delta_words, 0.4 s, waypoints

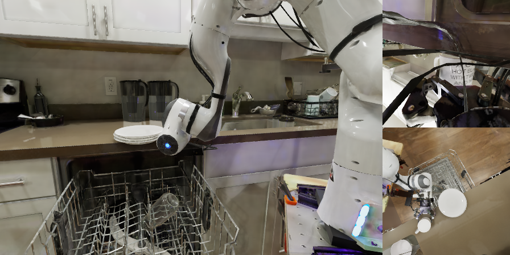R -2 173 903, 20 0 98, -97 13 20, 80. Camera 224, 0 21 98, 100 0 0

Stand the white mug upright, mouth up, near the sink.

R right 6 up 37 near 8 tipnear 3 ccw 4 tipright 22 close 40
